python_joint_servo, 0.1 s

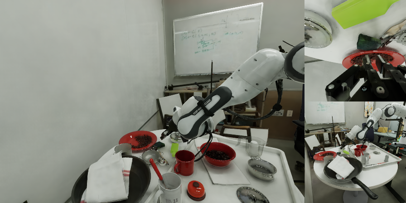R joints -17 71 9 -71 7 183 -18, 852 -171 82, 67 -6 -74, 10 99 1, 15. Camera 456 480 497, 56 -79 -24, -83 -56 -7
arm.servo_j([-0.301, 1.242, 0.159, -1.240, 0.121, 3.193, -0.306])
arm.gripper.move(0.015)

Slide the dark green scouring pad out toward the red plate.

arm.servo_j([-0.304, 1.324, 0.170, -1.117, 0.102, 3.174, -0.329])
arm.gripper.move(0.016)
